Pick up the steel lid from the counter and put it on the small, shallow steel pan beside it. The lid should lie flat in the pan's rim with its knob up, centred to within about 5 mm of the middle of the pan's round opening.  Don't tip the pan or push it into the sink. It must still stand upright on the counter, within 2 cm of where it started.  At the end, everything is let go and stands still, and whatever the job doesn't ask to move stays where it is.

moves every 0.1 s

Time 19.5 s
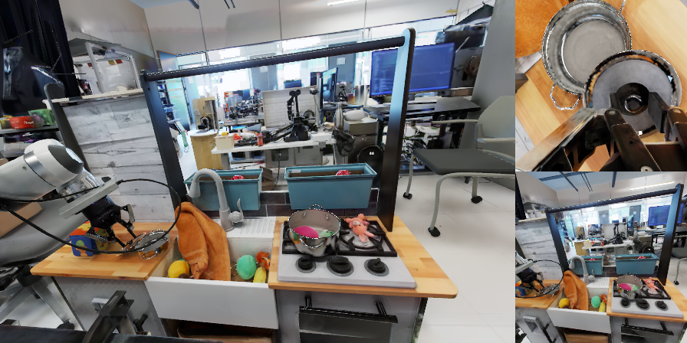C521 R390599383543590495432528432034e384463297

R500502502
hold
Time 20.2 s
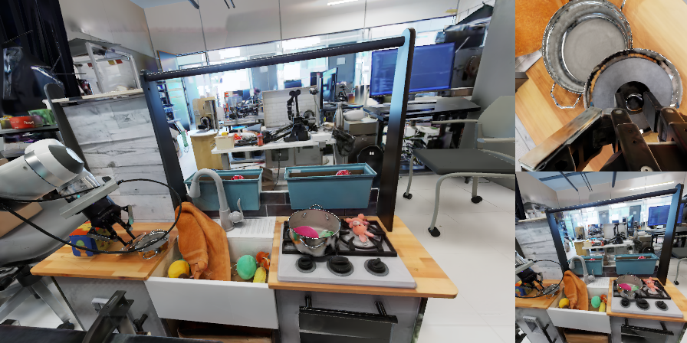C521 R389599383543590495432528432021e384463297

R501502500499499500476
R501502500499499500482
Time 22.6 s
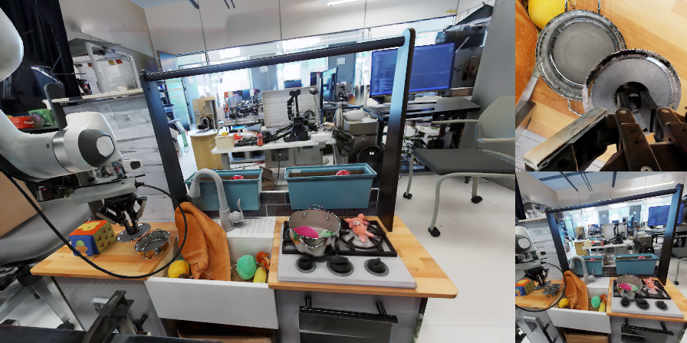C521 R393591385502600501406502466018e405449296

R493487491500505502490
R492488492499504501490
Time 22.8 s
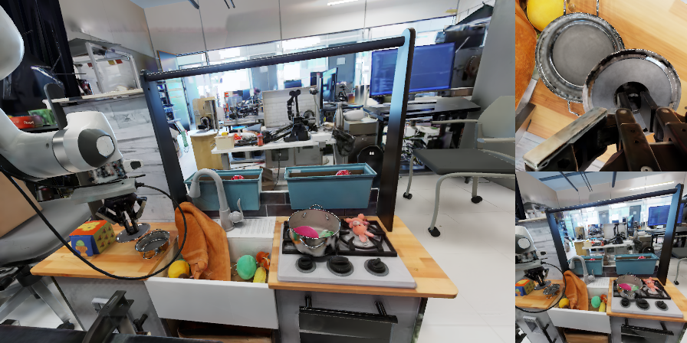C521 R393590385501600501406501466018e406449296

R493488493499504501490
R495488494499504501490
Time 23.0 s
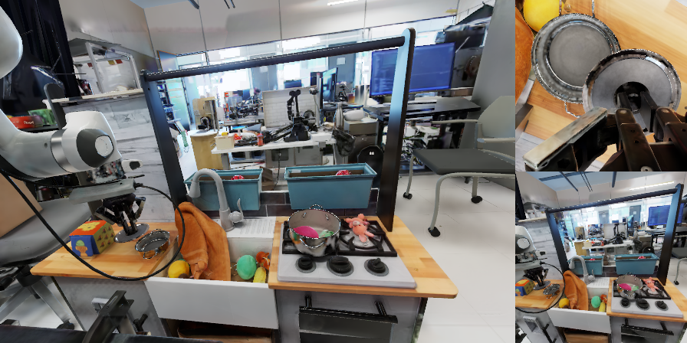C521 R392590384500600500405500468018e406448295

R496489495500504500490
R498492496
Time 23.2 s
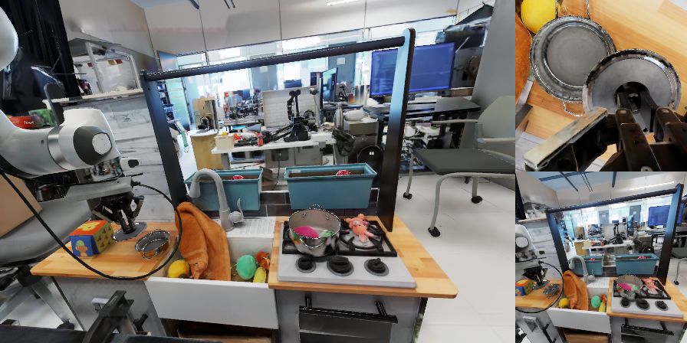C521 R391588384500600500405500469018e405447295

R499496496
R502499498
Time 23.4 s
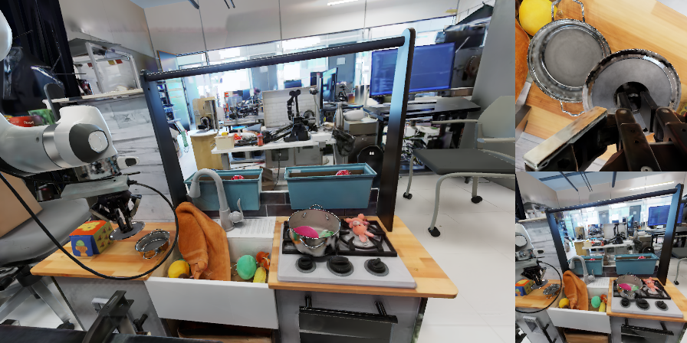C521 R391587383500600500404500470018e405445294

R504502500
R504503502
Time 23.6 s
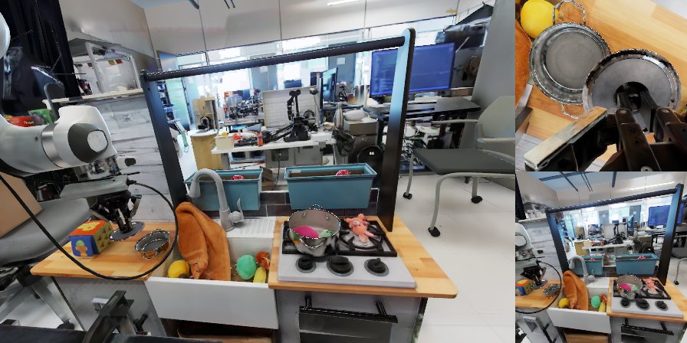C521 R391587382500600500404500471018e405445294

R502502503
R500502503
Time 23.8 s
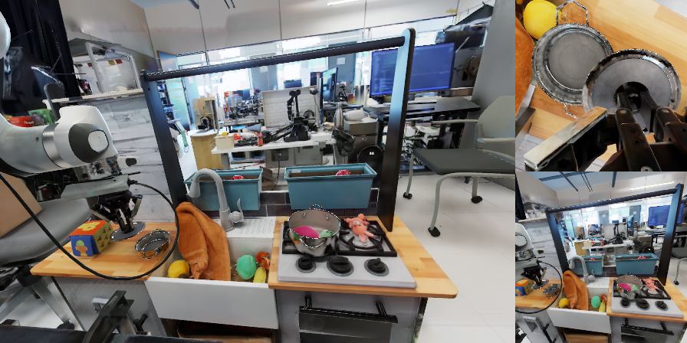C521 R392587382501600500404501471018e404445294

R499502502
R499502502
R499502502
R500502502
R500502502
R512503501
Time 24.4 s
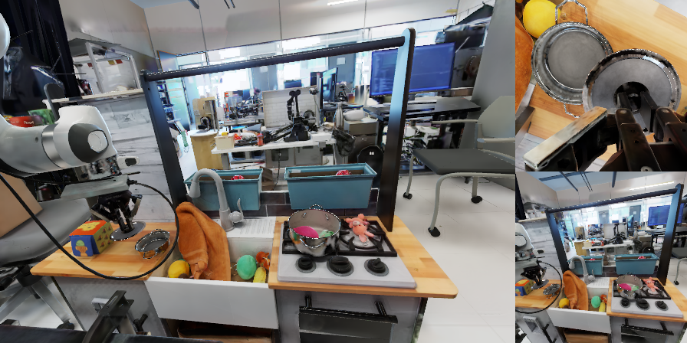C521 R392587382501600500404501471018e404445294

R524505500
R534508499
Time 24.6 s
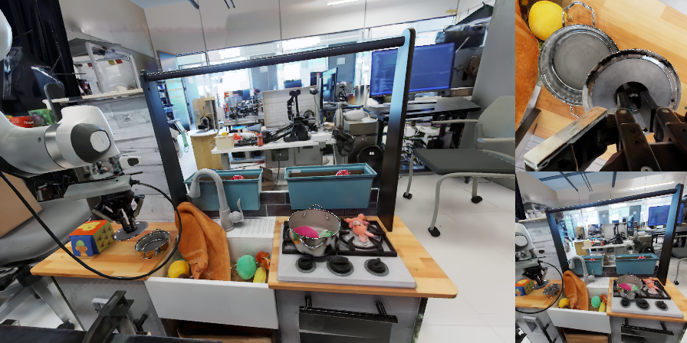C521 R395587383502600500404502472018e405445294

R536509498
R533509498
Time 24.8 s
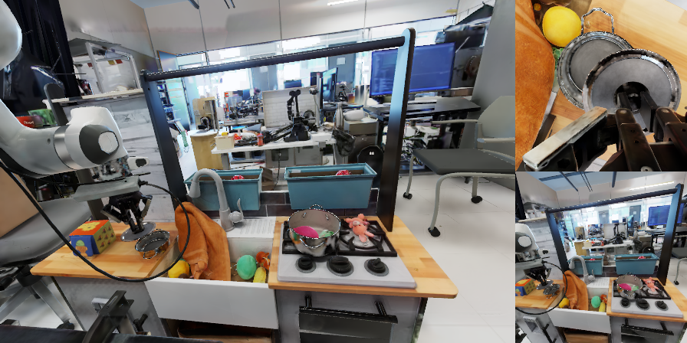C521 R401589382502600500404502473018e407446294

R523508498500497502490
R515509499500497502490
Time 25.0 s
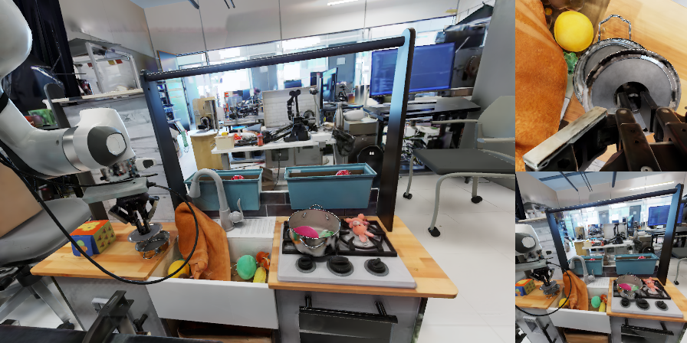C521 R405590382502600500404502473018e410446294

R509511499500497502490
R506511500500497502490
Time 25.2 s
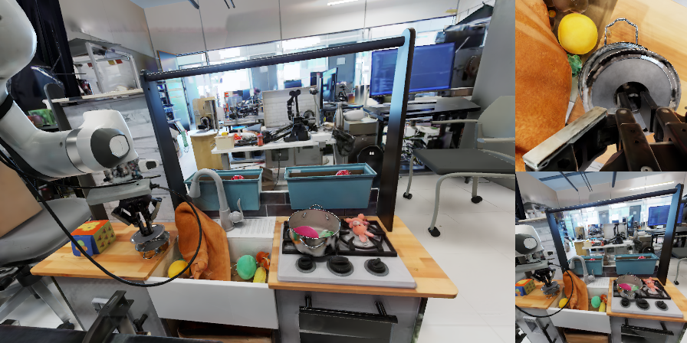C521 R407591381502600500404502472018e410447295

R505511501500497502490
R505511502500497501490
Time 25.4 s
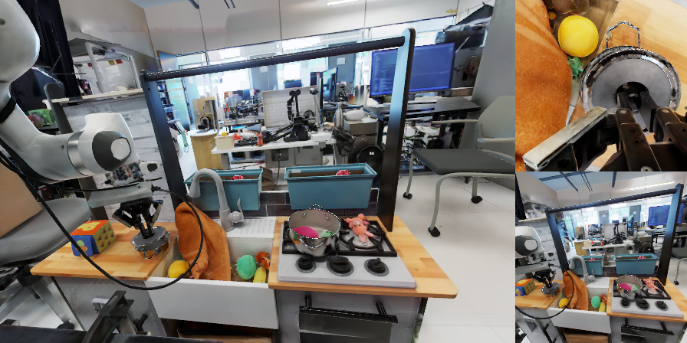C521 R407593381501600500404501472018e411448295

R505508503
R504508504
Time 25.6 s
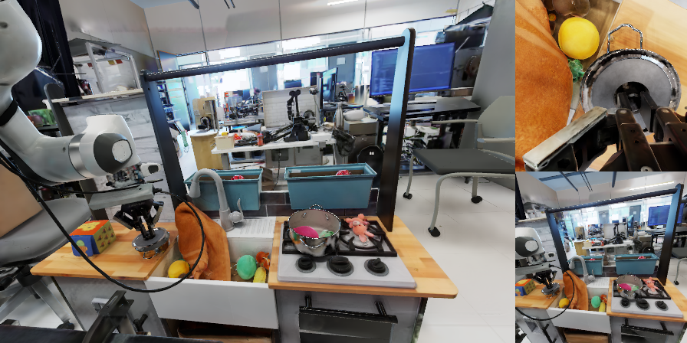C521 R408594380501600500404501472018e411448295

R503509505
R502509505
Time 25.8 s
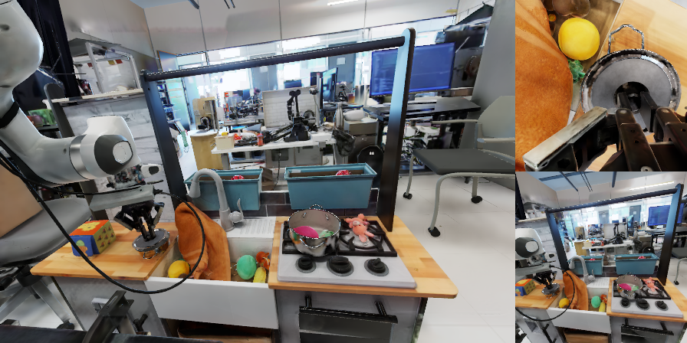C521 R408595380501600500404501472018e411449295

R502507506
R502505506
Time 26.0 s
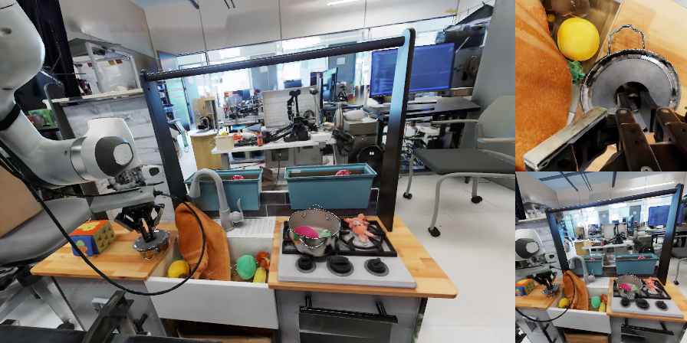C521 R408595380501600500404501472018e411450295

R502503506
R502502505
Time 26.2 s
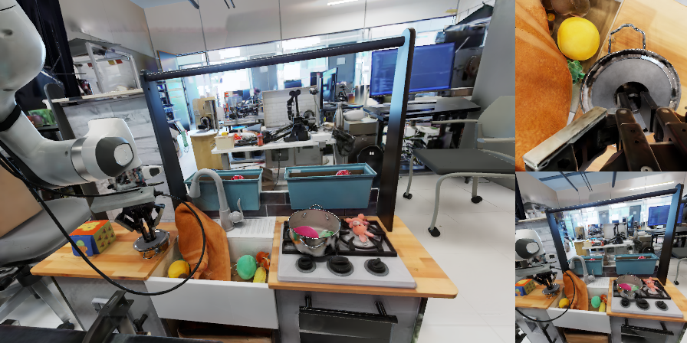C521 R408596381501600500404501472018e411450296

R502502505
R502502504
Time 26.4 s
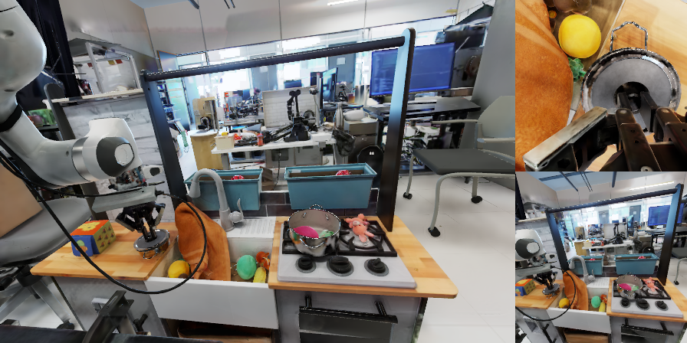C521 R408596381501600500404501471018e411450296

R501502502
hold
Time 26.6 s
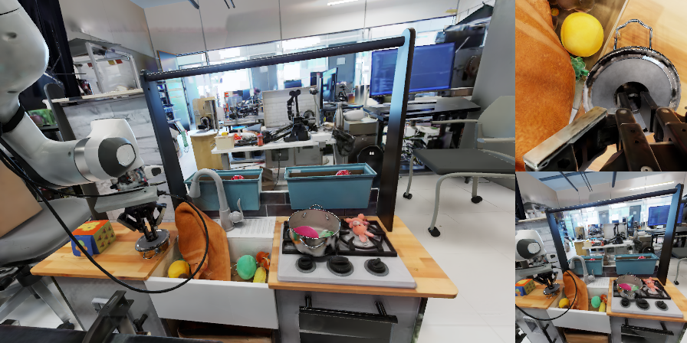C521 R409596382501600501405501470018e411451296

hold
R498499500
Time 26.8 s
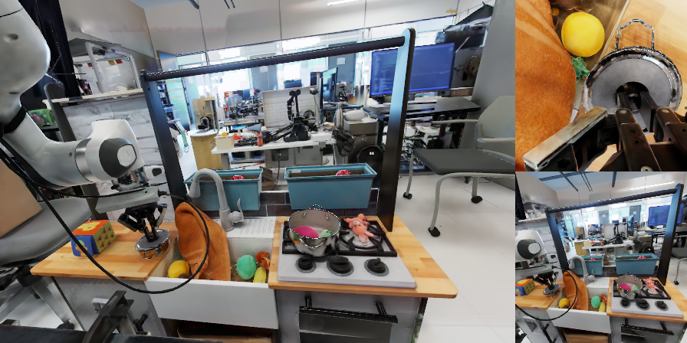C521 R409596382501600501405501470018e412451296

R498499500
R498499499
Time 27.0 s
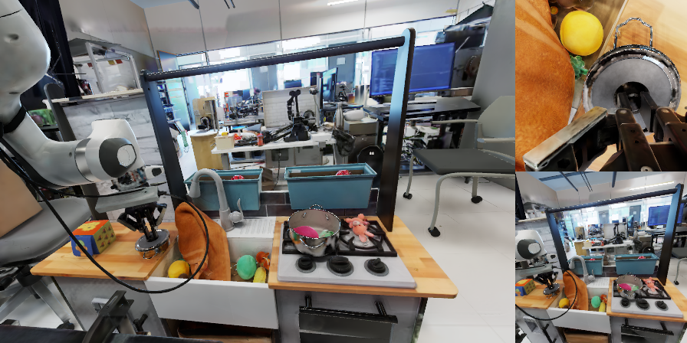C521 R408596382501600501405501470018e412451296

hold
hold
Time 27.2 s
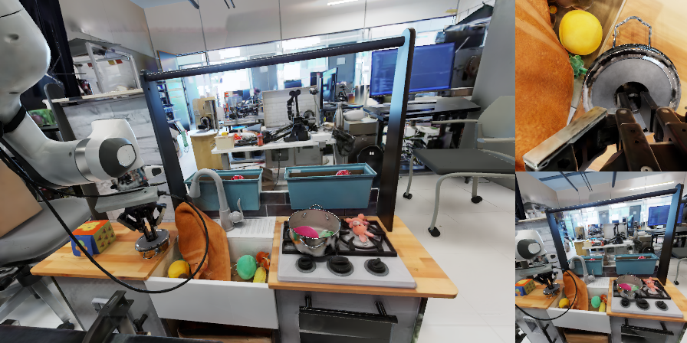C521 R408596382500600501405501470018e412451296

R501500498
R501500498
R501500498
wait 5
R501499499
R501499498
R501499498
R501499498
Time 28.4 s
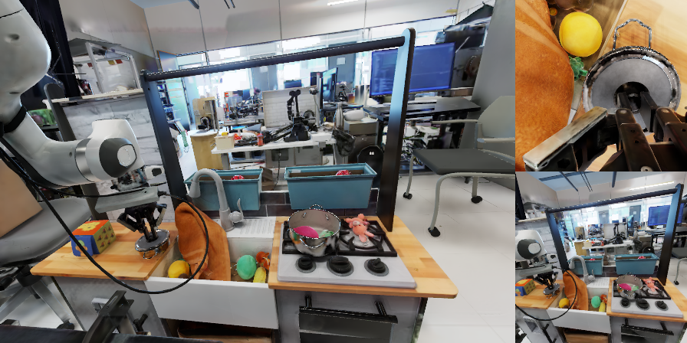C521 R408596382500600500405500470018e412451296

R501499498500500500524
R501499498500500500524
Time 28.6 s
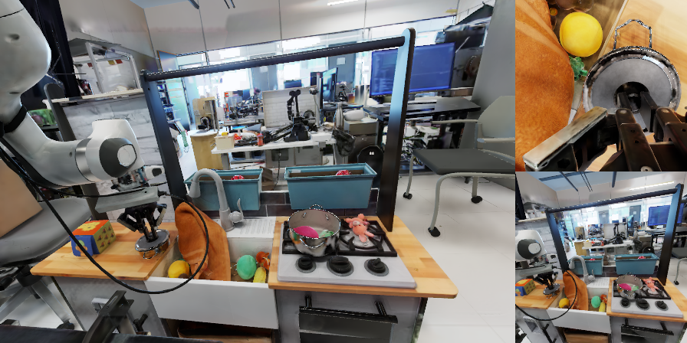C521 R408596382500600500405500470022e412451296

R500499498500500500524
R500499498500500500515
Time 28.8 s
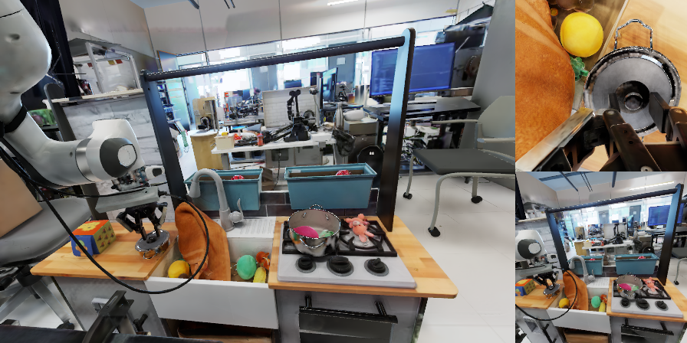C521 R409596382500600500405501470039e412451296

R500499498500500500506
R500499498
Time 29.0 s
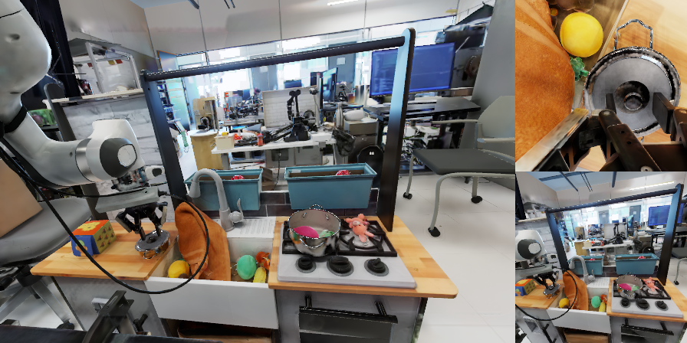C521 R408596382500600500405500470042e412451296

hold
hold
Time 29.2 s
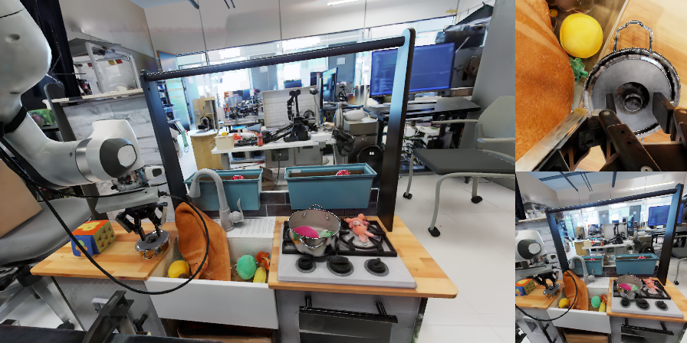C521 R408596381500600500405500470042e412451296

hold
hold
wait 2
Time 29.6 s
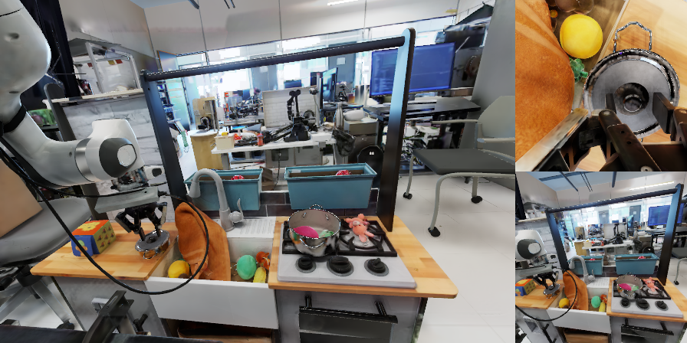C521 R408596381500600500405500470042e412451296

R500485500
R500471500
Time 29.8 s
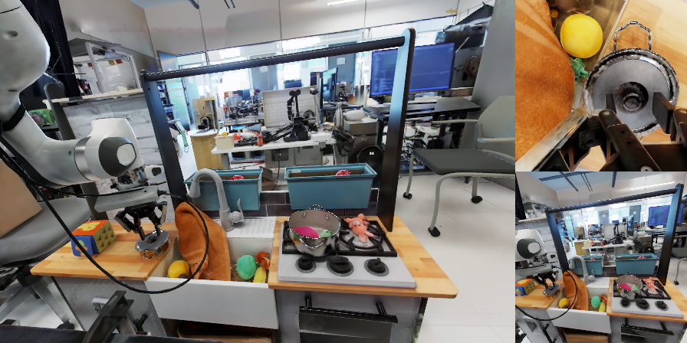C521 R408595381500600500405501470042e412450295

R498452493
R497438485
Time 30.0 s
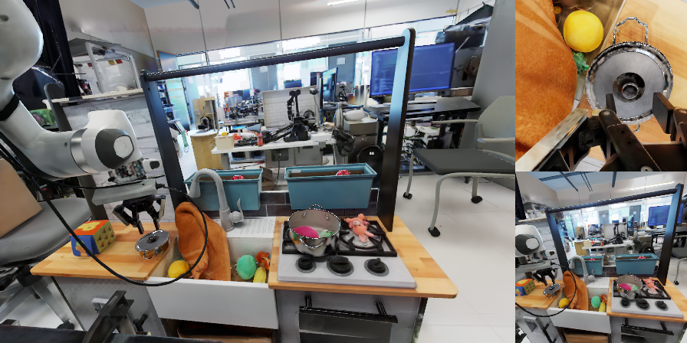C521 R408589382500600502405501470042e412445294

R496436475
R496439468
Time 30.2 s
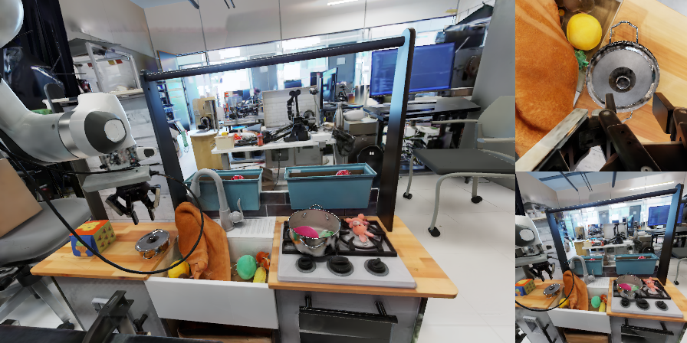C521 R408579380501600502405501469042e412437290

R497459472
R498477478
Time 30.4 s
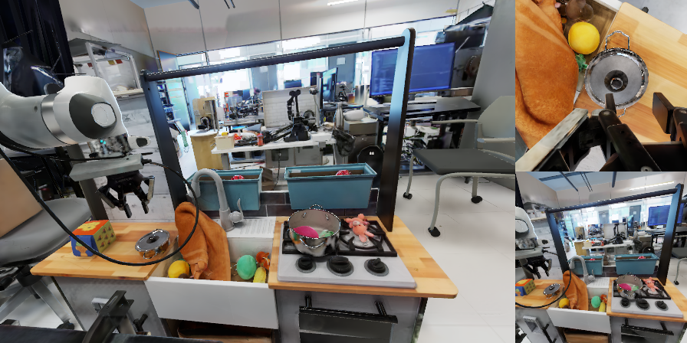C521 R408572377501600502405502468042e412431286

R498492486498502501500
R498500493498502501500
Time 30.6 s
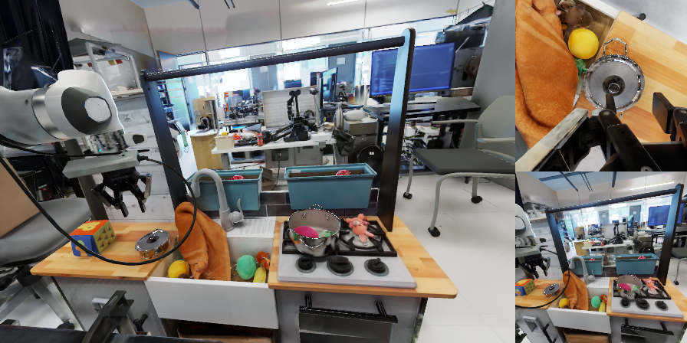C521 R408571374502600501405502468042e412429285

R498502497499502502500
R498501500
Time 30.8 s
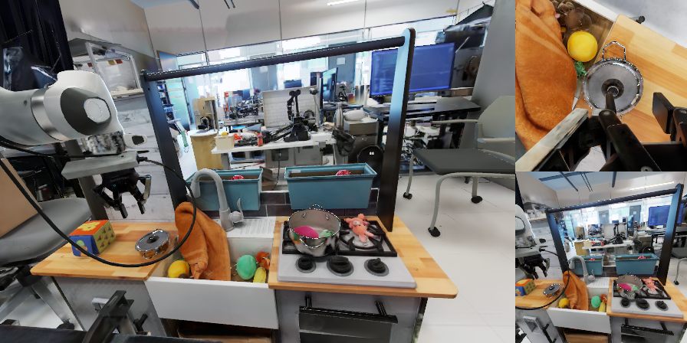C521 R408571374501600501405501468042e412428285

R498500502
R498500502
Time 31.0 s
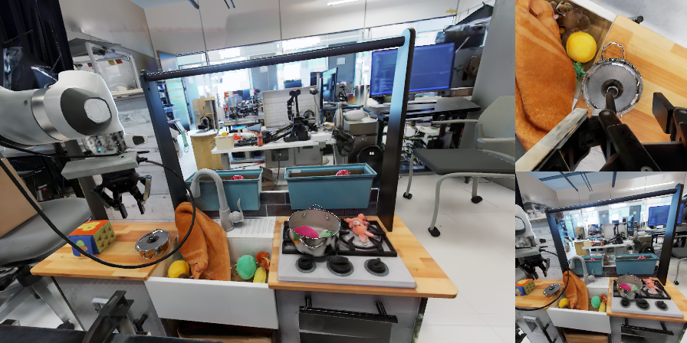C521 R408571373501600500405501469042e412428285

R498500502
R499500502
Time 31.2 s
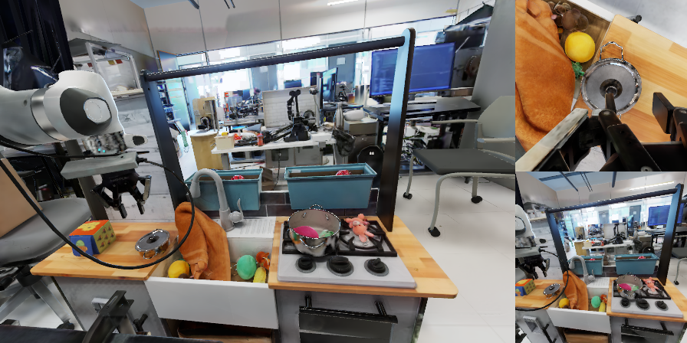C521 R407571373500600500405500470042e412428285

R500500502
R500500502
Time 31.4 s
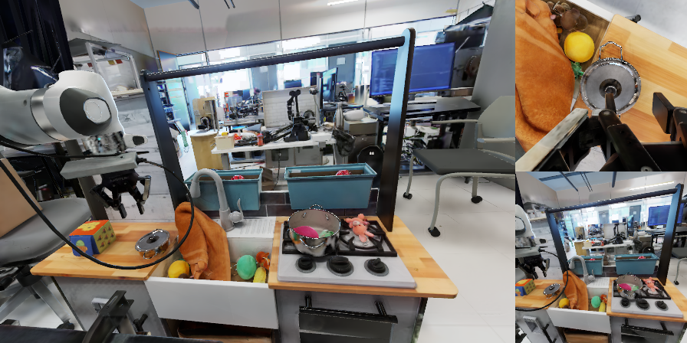C521 R407571373500600500405500470042e412428285

R500500502
R501500502
R501500502
R501501502
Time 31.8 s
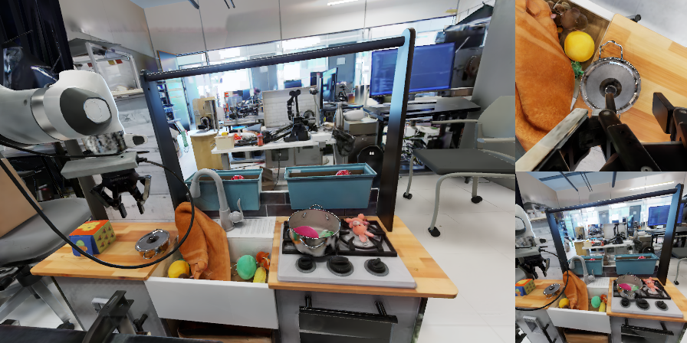C521 R407571374500600500405500470042e412428285

hold
hold
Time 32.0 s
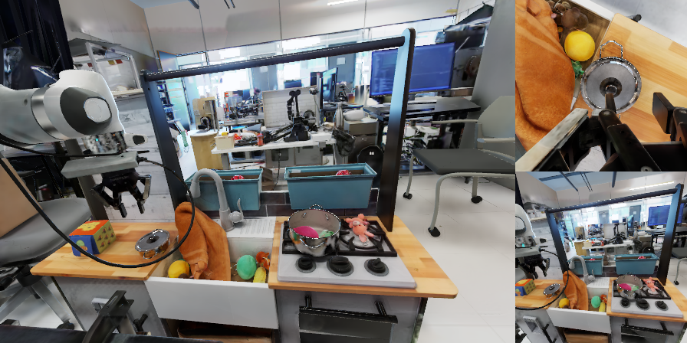C521 R407571374500600500405500470042e412429285

hold
hold
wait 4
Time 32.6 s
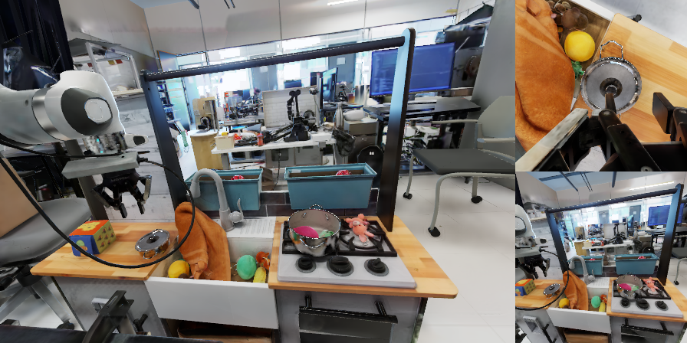C521 R407571374500600500405500470042e412429285

hold
hold
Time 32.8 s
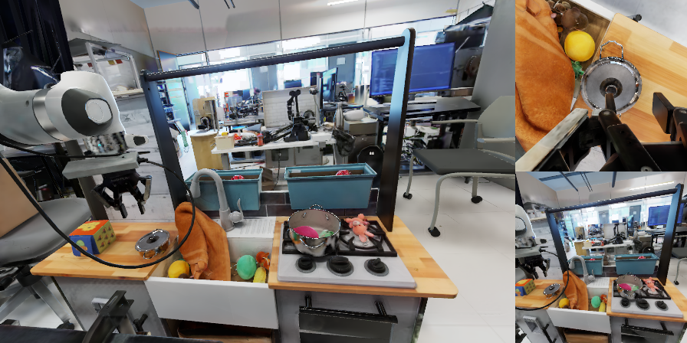C521 R407571374500600500405500470042e412429285

hold
hold
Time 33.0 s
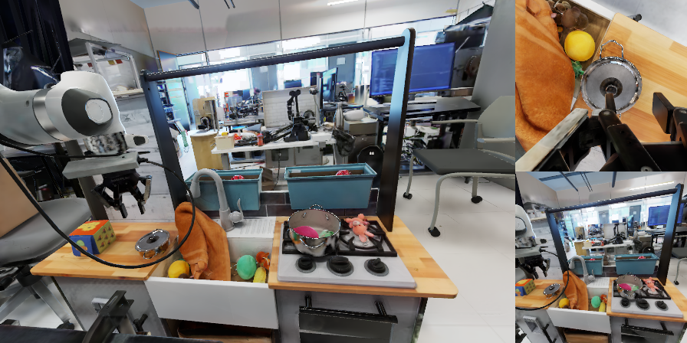C521 R407571374500600500405500470042e412429285

hold
hold
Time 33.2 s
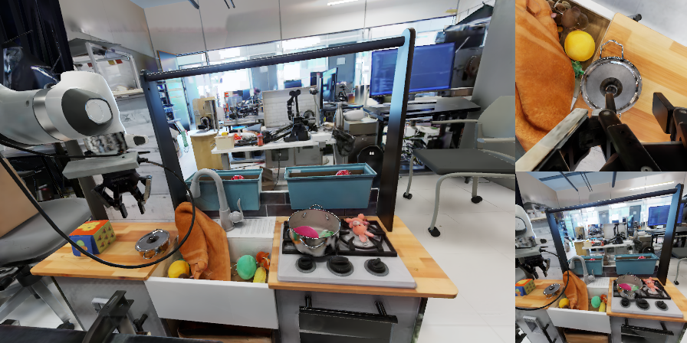C521 R407571374500600500405500470042e412429285

done
